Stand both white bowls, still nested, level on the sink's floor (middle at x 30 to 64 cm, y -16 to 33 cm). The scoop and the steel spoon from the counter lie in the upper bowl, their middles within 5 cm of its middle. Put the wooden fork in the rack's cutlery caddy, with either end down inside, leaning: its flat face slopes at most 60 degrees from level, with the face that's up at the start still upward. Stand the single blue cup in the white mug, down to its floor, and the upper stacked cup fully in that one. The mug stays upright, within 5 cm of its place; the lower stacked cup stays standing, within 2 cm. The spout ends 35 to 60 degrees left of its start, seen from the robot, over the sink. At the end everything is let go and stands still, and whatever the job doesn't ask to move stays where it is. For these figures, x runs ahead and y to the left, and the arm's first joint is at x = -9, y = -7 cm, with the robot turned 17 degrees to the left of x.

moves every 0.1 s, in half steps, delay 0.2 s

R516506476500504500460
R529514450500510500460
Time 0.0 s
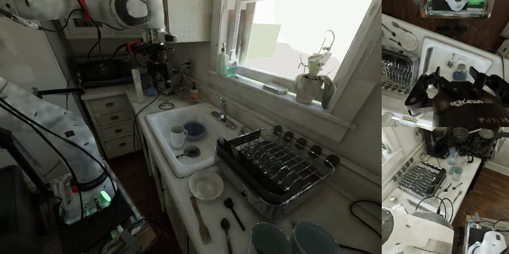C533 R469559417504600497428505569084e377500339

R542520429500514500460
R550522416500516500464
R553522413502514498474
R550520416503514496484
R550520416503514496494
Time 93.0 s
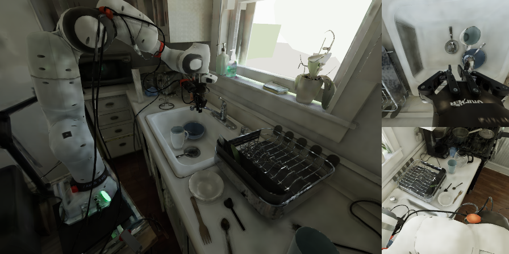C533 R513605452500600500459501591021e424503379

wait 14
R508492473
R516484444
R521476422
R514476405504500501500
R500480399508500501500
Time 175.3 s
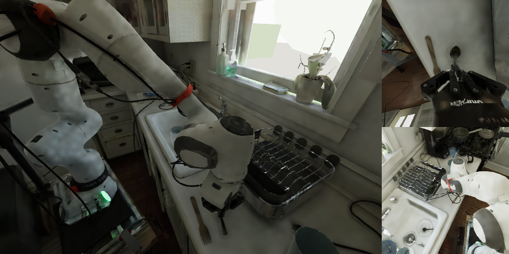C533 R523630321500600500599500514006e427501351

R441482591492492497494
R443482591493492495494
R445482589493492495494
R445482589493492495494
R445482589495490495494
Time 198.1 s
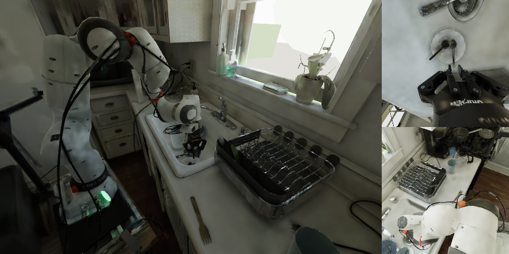C533 R508654409508597477595499531031e433506375

R452368425484482496500
R439380406482494497500
R434412396480506497500
R436438394482514497500
R445460401484518498500
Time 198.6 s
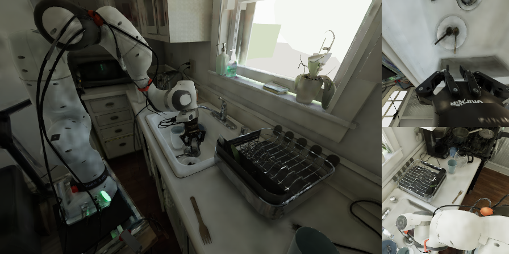C533 R504633398513594468593500537034e418499369

R450468400482522495500
R454470398481522493500
R459472403481522493500
R462472400481522493500
R464472396481524493500
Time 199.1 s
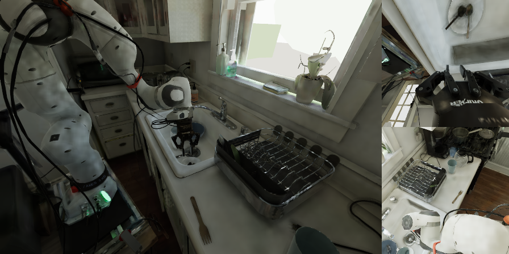C533 R495628382508590458597502523034e407496364

R470474399481522493500
R482480396479512491500
R493484394479502491500
R496490398479498493500
R508496398479490493500
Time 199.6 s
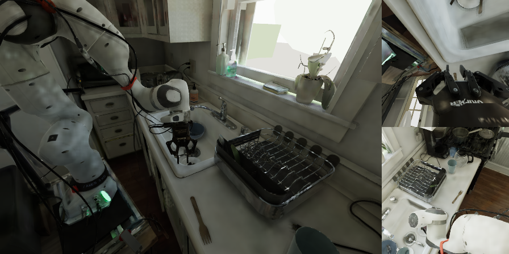C533 R492626366506585447599501512034e402496361

R518502404479482493500
R525506413481478493500
R519508440486482496500
R517512452490484497500
R520514460492486497500
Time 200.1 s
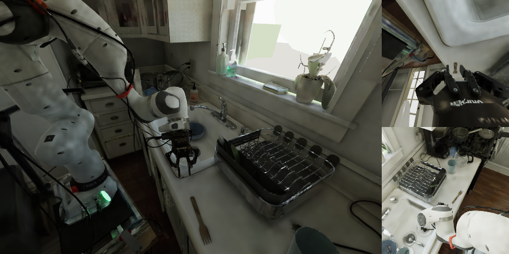C533 R495625349513577437598500519034e402495360

R519516462492486497500
R517518466494488499500
R514518472496490499500
R514516476496490499500
R513514478496490499500
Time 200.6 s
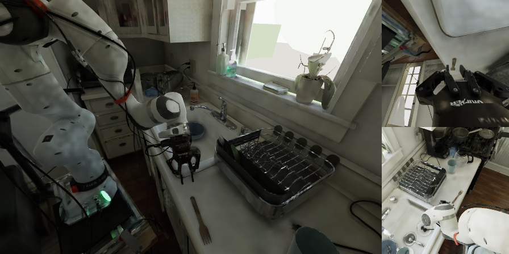C533 R498626343518573434597500525034e404496360

R513514480498492500500
R513514480498492500500
R511512481498492498500
R510510487500494498500
R507510493
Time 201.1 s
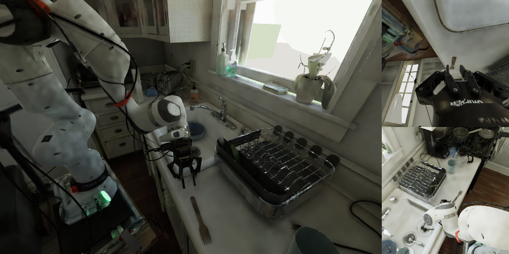C533 R499627339520571432596500528034e406496360

R505510495
R505508497
R505508495
R501508496
R498506498
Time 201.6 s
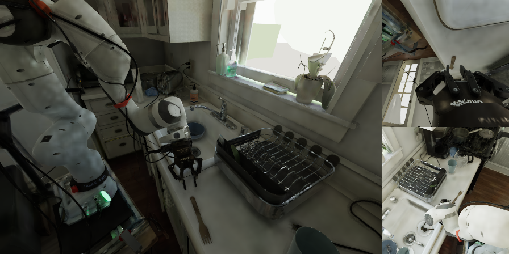C533 R500627339521571433596499530034e406496360

R498504500
hold
hold
hold
hold
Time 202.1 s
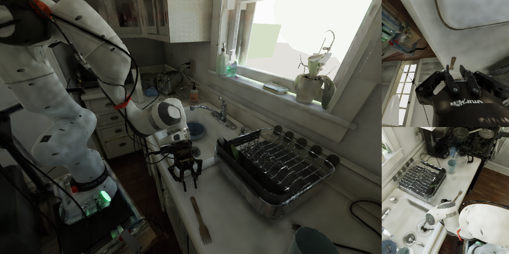C533 R500628338522571433595499530034e407496360

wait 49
R503504496
R503508492
R506512489
R508516485
R510520483
R513524482
R512524486
R514528488
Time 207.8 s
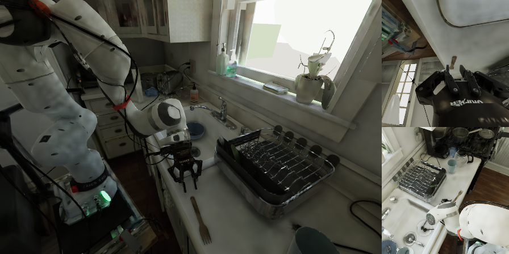C533 R500628336522570432595499530034e407496360

R516528488
R518532488
R520532489
R522534489
R524534489
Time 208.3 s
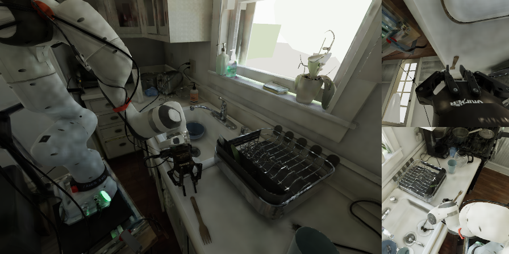C533 R500630334521569431595500530034e409496359

R525536493
R525536495
R524534499
R522534499
R522536501
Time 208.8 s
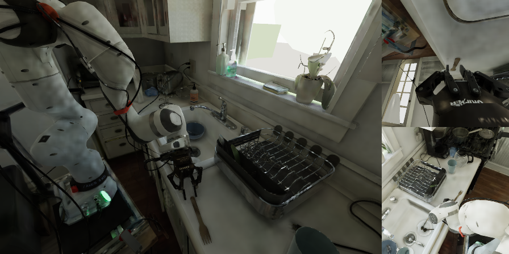C533 R500633332521569431595500530034e412497359

R522534501
R522536501
R522536501
R522534501
R522530499
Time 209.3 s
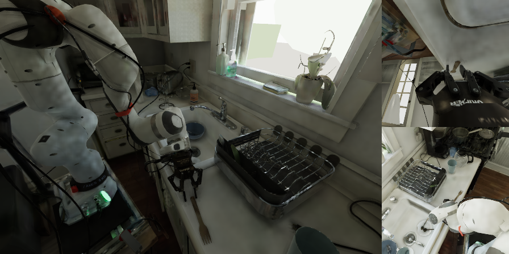C533 R500635332522569431595500530034e415497360

R520524499
R520522499
R520520501
R520520501
R516520500
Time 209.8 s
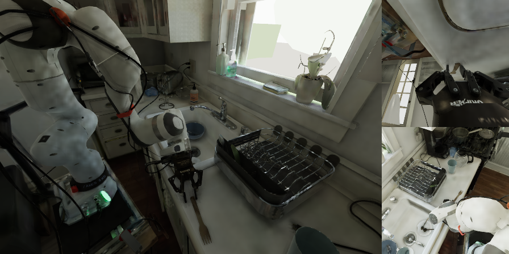C533 R501637332522570431595500530034e417498360

R510518501
R504518503
R500500500500500500500
R500500500
hold
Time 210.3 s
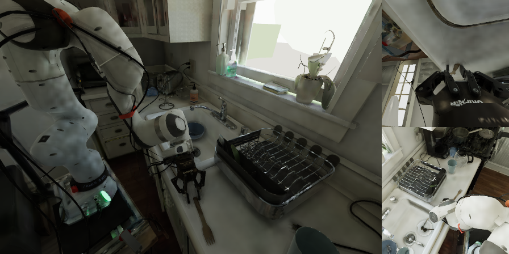C533 R503637332523570432595499530034e418498359

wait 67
R500496500502500502500
R498492500501500504500
R504490501
R510488501
R514490500
R518492501
R518498501
R518502501
R518508501
R518512501
R518516501
R518520501
R518520501
R500500500500500500500
hold
hold
hold
hold
hold
hold
hold
hold
hold
hold
hold
hold
hold
hold
hold
hold
hold
hold
hold
hold
hold
hold
hold
hold
hold
hold
hold
hold
hold
hold
hold
hold
hold
hold
hold
hold
hold
hold
hold
hold
hold
hold
hold
hold
hold
hold
hold
hold
hold
hold
hold
hold
hold
hold
hold
hold
hold
hold
hold
hold
hold
hold
hold
hold
hold
hold
R500500500500500500466
R500500500500500500466
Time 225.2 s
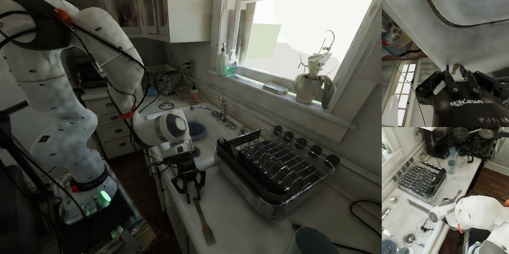C533 R503637332522570432595499530034e418498359

R500500500500500500468
R502498500502500500479
R504498501502500500484
R504498503502500500484
R506482503502500500484
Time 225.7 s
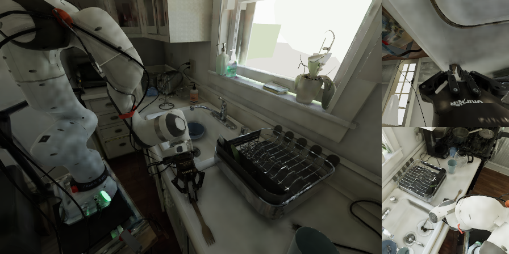C533 R503637331522569431595500531016e417498359

R508466503
R515436508506498501490
R525404512508494503490
R540372516517484506490
R552352519527476510490
R559342523535470513490
R563340525536466513490
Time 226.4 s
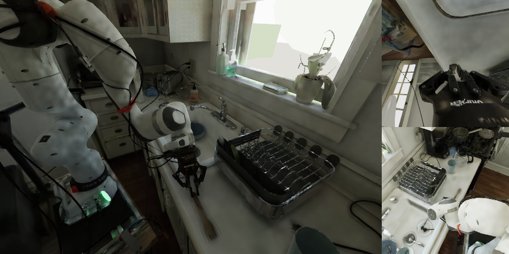C533 R506627334521575437594502534016e408496358

R563342525536464513490
R563348527536464515490
R563352523536470515490
R564354519534478517490
R564354517532488519490
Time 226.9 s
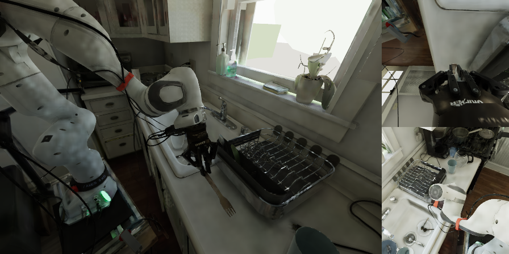C533 R515602339523590462586500551016e394495353

R568354516531494521490
R575356515531498523490
R583362514531498523490
R591390511531498525490
R592420509529496522490
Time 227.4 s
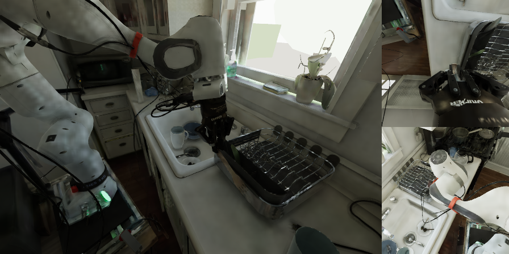C533 R524578342513598482585498553016e397496352

R586444506525496522490
R568462504518494515490
R560470504514494512490
R552470505515494510490
R546468504515494510490
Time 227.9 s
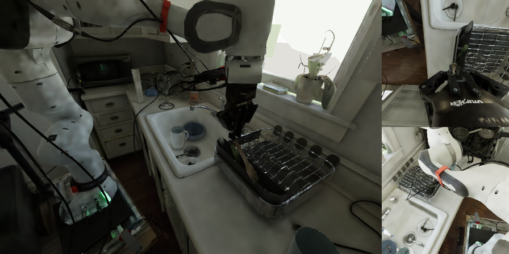C533 R535570343502600497585500552016e413497355

R542468500515494508490
R538470499513496506490
R536472499513496506490
R535472499513496506490
R535472499513494506490
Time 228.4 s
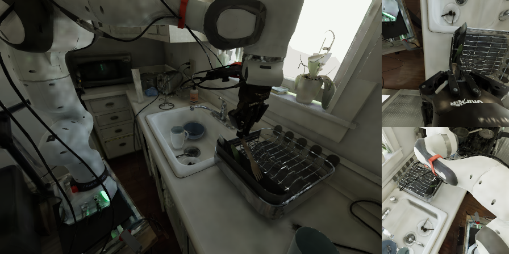C533 R540570344497600504586501552016e423500357

R531472498510494503490
R524474499506494501490
R518474501506494501490
R514474502506494499490
R512474502506494499490
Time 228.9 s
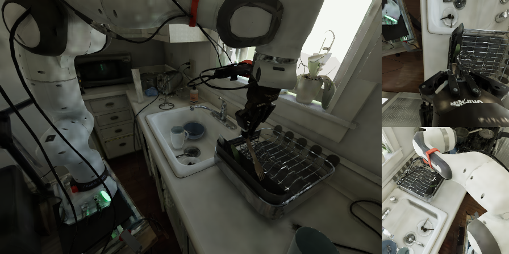C533 R543569343494600507585502552016e429502357

R510476499504496499490
R508478499
R508486499
R506494501
R504500503
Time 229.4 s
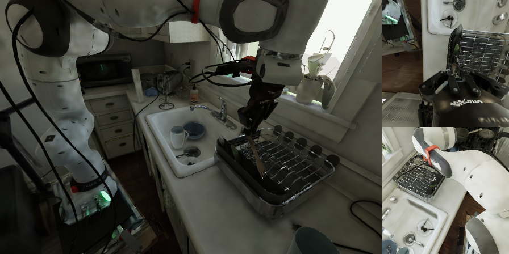C533 R544566343494599509585500553016e430502357

hold
hold
hold
hold
hold
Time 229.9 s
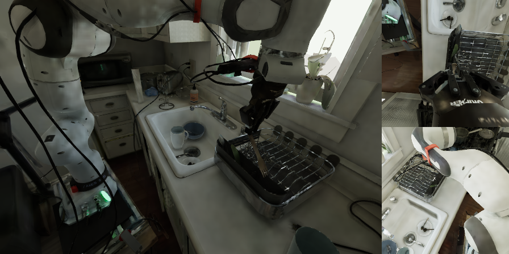C533 R545566344494599509584500554016e431503357

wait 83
R501518496504502503490
R503538492507504505490
R506560489509506505490
R514574488512506504490
R519584482510504503490
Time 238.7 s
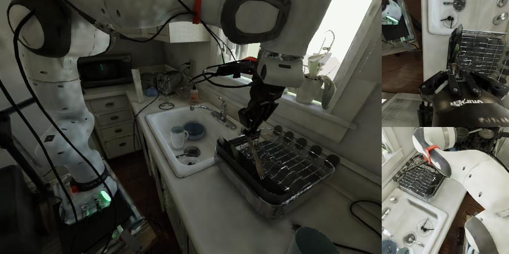C533 R544569342492599510585501552016e431503357

R521582481508500501490
R519568482508498499490
R516558484506496499490
R514546486506496499490
R514540488506496499490
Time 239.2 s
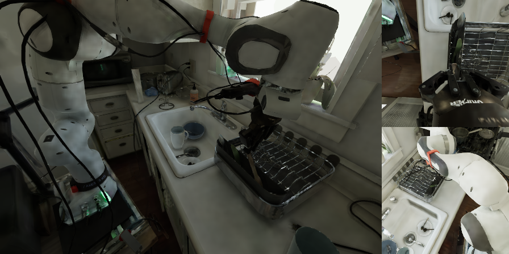C533 R546583339491599511587502549016e435505357

R514534488506496499490
R512528490508496499490
R509524491508496499490
R509522491506496499490
R509522493506496499490
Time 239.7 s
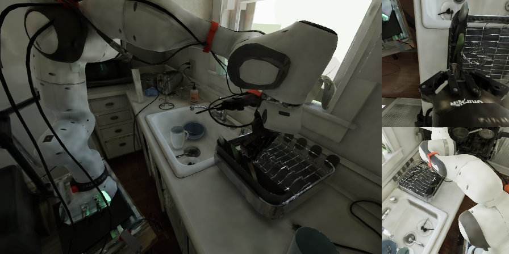C533 R547589337491599512587502549016e437506357

R509524493506496499490
R509524493506496499490
R507520493506496499490
R507514493506496499490
R507508493506496499490
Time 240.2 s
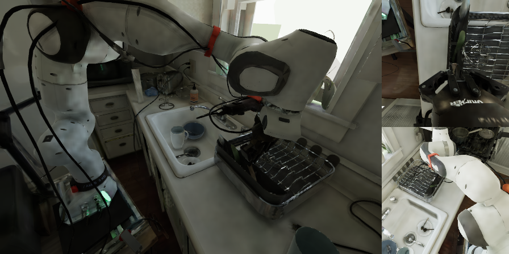C533 R548592337491599512587502549016e438506357

R507506495506496499490
R507506495506496499490
R507506495506496499490
R507504495504496499490
R506502499
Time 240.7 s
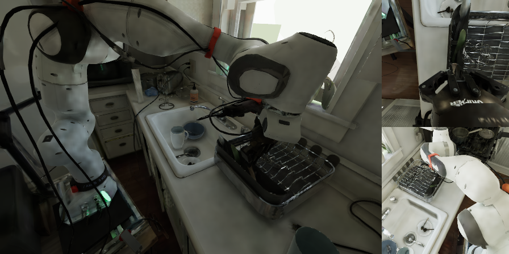C533 R548593336491599513587501550016e438507357

R506500501
R506498503
R506498503
R506496503
R506496501
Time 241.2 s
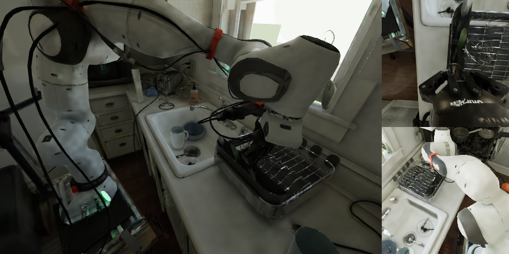C533 R548593336491599514586500551016e439507357

hold
hold
hold
hold
hold
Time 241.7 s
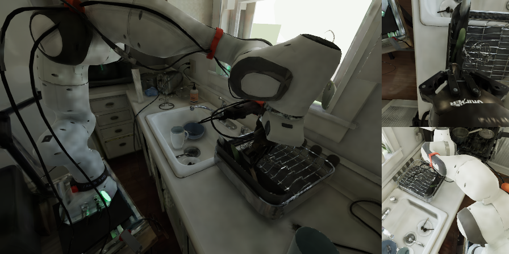C533 R549593336492599514586500551016e439507357

hold
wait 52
R498500500500500500514
R498500500500500500510
R498500500500500500510
hold
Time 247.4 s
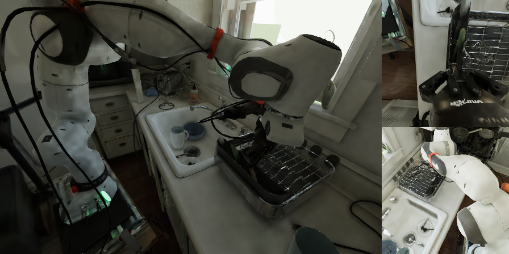C533 R549593336492599514586500551023e439507357

R496478497
R495458495
R490452486495492495500
R485454478489482490500
R476468470484472486500
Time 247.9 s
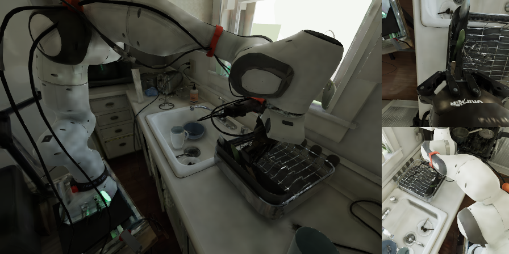C533 R548589336492599514586499551026e437506356

R470482471482462481500
R465496473481458477500
R461502474481454475500
R459504476479454475500
R457502478480452473500
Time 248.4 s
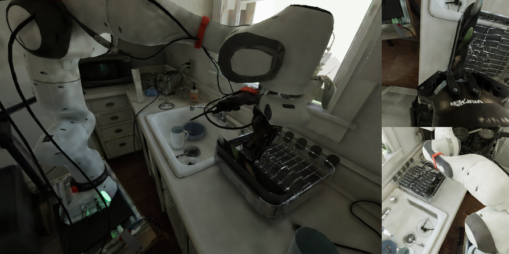C533 R545583329500600502576499565026e429502355

R458502482481454475500
R461502488485458478500
R467504491487462480500
R476506499490472484500
R480506499492474487500
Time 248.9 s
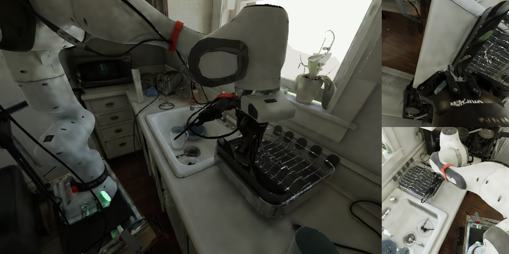C533 R540582324513599492559499581026e416498353

R484506498492474487500
R485504494490474486500
R485504492490474486500
R485504494490476488500
R488504496493482491500
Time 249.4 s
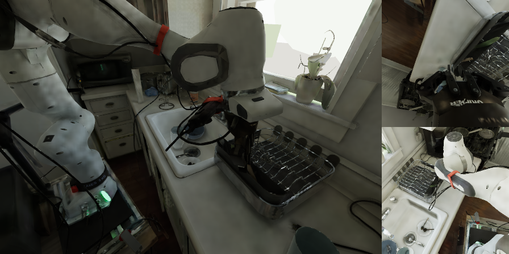C533 R537581323520597489550499587026e408496352

R492504497495486493500
R496506497497488493500
R500506498497490493500
R501508496497490495500
R501506496497490495500
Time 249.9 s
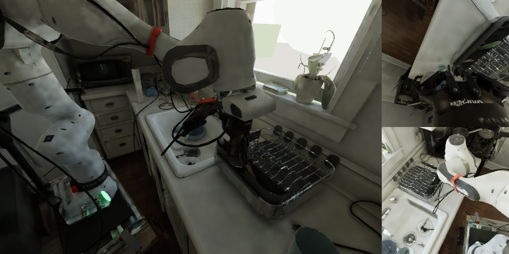C533 R536581322522597489547500588026e405496351

R499506496498492498500
R498504498
hold
hold
R502498502500500500540
